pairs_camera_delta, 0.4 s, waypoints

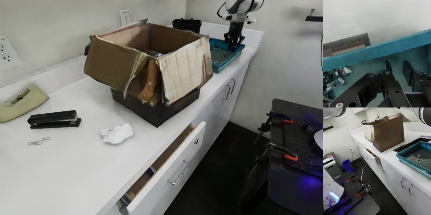R 450 -379 1071, 5 77 63, 59 49 -64, 24. Camera 439, -1 -76 -64

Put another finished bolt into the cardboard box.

position x=-4 y=+10 z=+20 rotation rx=+0.8 ry=-2.0 rz=+1.1 grip=-1
